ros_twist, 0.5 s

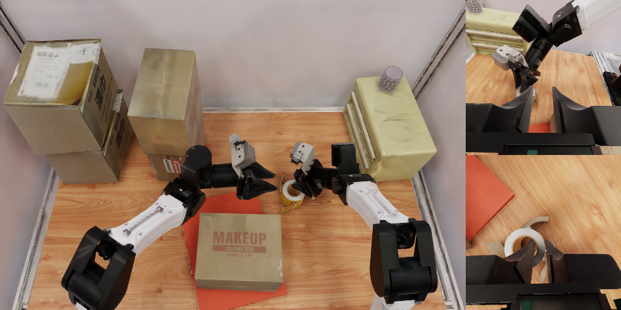R 451 -183 60, 41 67 -62, 86 -52 0, 20. L 377 -92 226, 11 -99 -3, -98 -11 14, 30. Camera -6 -5 1027, 49 1 -87, 0 -100 -1

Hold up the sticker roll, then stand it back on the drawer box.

right_twist: {linear: {x: -0.012, y: 0.007, z: -0.011}, angular: {x: -0.04, y: 0.02, z: 0.43}}
right_gripper: {position: 0.038}
left_twist: {linear: {x: 0.000, y: 0.000, z: 0.000}, angular: {x: 0.00, y: 0.00, z: 0.00}}
left_gripper: {position: 0.030}
